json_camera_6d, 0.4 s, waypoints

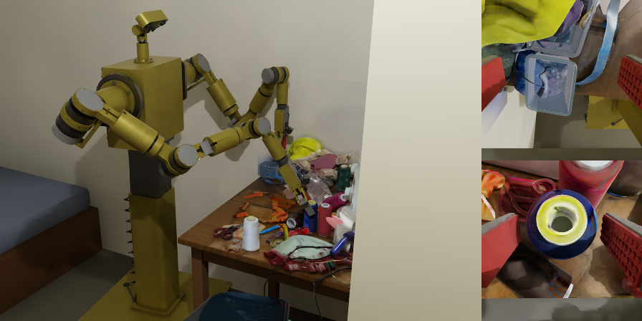R 249 169 1851, 51 82 25, -10 34 -94, 65. L 177 -38 2306, 0 95 32, -33 31 -89, 83. Camera 884, 0 -94 -34
{"right": {"position": [0.249, 0.169, 1.851], "rotation": [0.855, -0.453, -0.253, -0.097, 0.340, -0.936], "gripper": 0.065}, "left": {"position": [0.177, -0.038, 2.306], "rotation": [0.943, 0.110, -0.313, -0.332, 0.305, -0.892], "gripper": 0.083}}

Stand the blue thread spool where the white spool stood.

{"right": {"position": [0.250, 0.168, 1.851], "rotation": [0.855, -0.453, -0.253, -0.097, 0.340, -0.935], "gripper": 0.044}, "left": {"position": [0.177, -0.037, 2.306], "rotation": [0.943, 0.110, -0.314, -0.333, 0.306, -0.892], "gripper": 0.083}}
